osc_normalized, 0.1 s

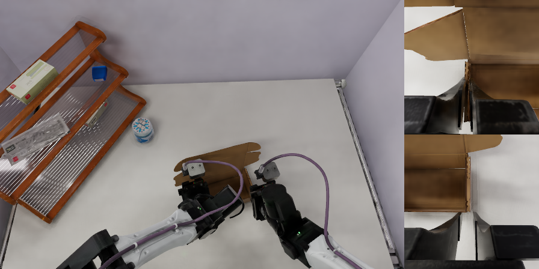R 292 -167 53, 73 20 -65, 25 -97 -2, 21. L 310 20 44, 73 19 -65, 25 -97 -1, 8. Camera 58 13 918, 46 -3 -89, -4 -100 1

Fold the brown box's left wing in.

[0.001, -0.002, 0.031, 0.003, -0.006, -0.003, 0.51, 0.000, 0.000, 0.000, 0.000, 0.000, 0.000, 1.00]
